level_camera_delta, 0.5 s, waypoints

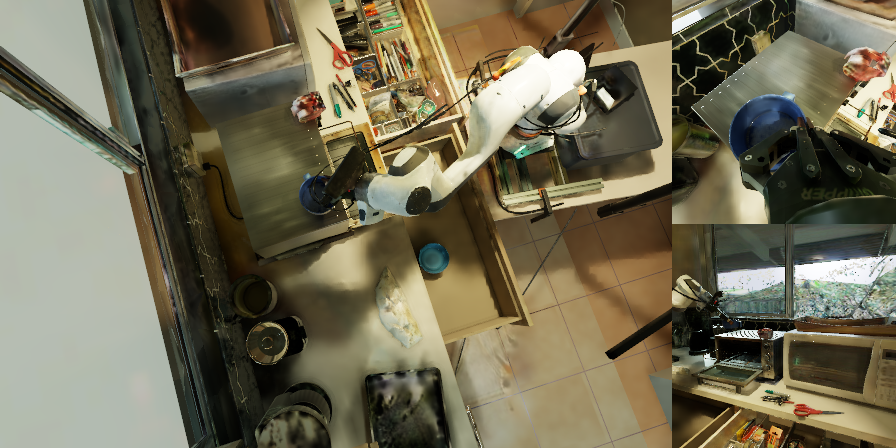R -25 1194 344, -62 70 34, 54 6 84, 6. Camera 1773, 0 98 18, 100 0 0

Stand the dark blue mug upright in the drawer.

R715507519499518500494
